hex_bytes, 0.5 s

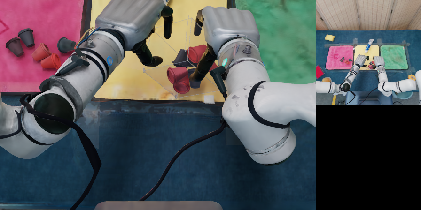R 68 736 440, -51 86 5, 11 0 99, 82, tips -13 80 140, -19 147 150, -26 80 94, -40 82 78, -56 82 70. L 8 720 446, 58 81 -7, 31 -15 94, 38, tips 13 94 125, 31 125 146, 28 79 83, 42 83 73, 66 79 80. Camera 851, 0 90 43, 100 0 0

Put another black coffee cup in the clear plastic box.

7FC7F78017FC8168035108008008008008008008008008008008008008008008009D67D953D7838B264D912800800800800800800800800800800800800800800800
